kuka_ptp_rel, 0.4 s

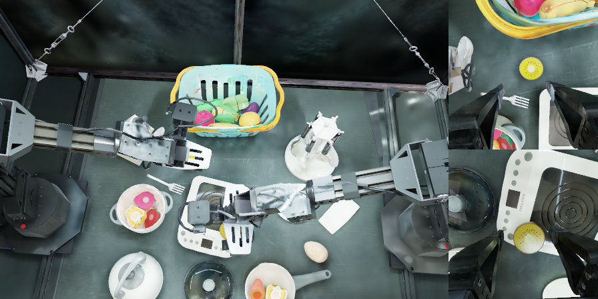R joints 6 20 7 -2 46 1, -36 14 69, -3 30 -95, 100 8 0, 60. L joints 11 5 26 26 57 -86, 135 128 91, 36 -5 -93, -15 -99 -1, 59. Camera -258 11 1020, 41 2 -91, 5 -100 0

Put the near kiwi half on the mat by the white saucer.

R: PTP_REL {A1 0.01, A2 0.29, A3 0.05, A4 -0.02, A5 -0.34, A6 0.04}
R: GRIP(61.5)
L: PTP_REL {A1 -0.30, A2 -1.28, A3 -0.30, A4 -0.40, A5 1.42, A6 0.43}
L: GRIP(59.2)
